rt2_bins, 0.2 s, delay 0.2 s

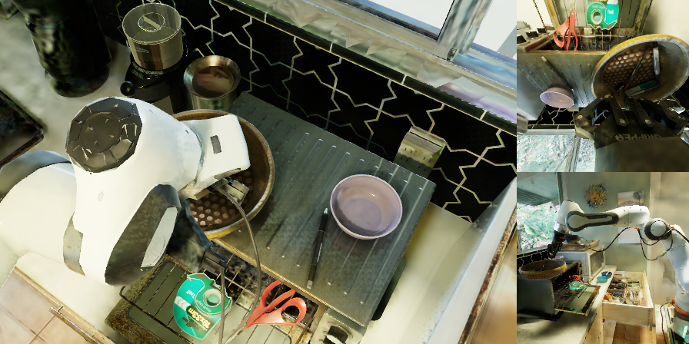R 770 166 352, 44 8 -89, -14 99 2, 20. Camera 516 -121 987, 41 34 -85, 65 -76 1

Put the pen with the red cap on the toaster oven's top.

0 126 134 127 128 128 125 195
